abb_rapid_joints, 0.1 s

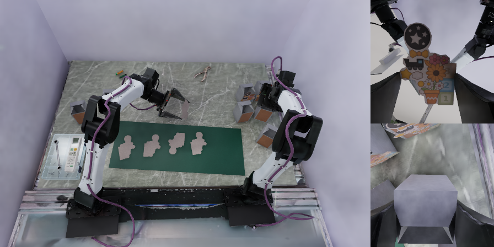R joints -21 101 71 -27 1 2, 388 -458 99, 51 -22 -83, -40 -92 0, 63. L joints -26 132 105 -51 69 -80, 335 -50 172, -34 -87 -35, 80 -47 38, 73. Camera -160 24 952, 48 -9 -87, -8 -100 6
T_ROB_R: MoveAbsJ [-21.0,100.5,70.8,-26.8,1.3,1.8], vmax, fine, tool0;
T_ROB_R: g_MoveTo 62.8;
T_ROB_L: MoveAbsJ [-26.4,131.7,105.1,-50.7,68.7,-80.0], vmax, fine, tool0;
T_ROB_L: g_MoveTo 73.1;

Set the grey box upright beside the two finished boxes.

T_ROB_R: MoveAbsJ [-20.9,99.4,73.4,-29.3,1.4,1.8], vmax, fine, tool0;
T_ROB_R: g_MoveTo 51.7;
T_ROB_L: g_MoveTo 67.2;
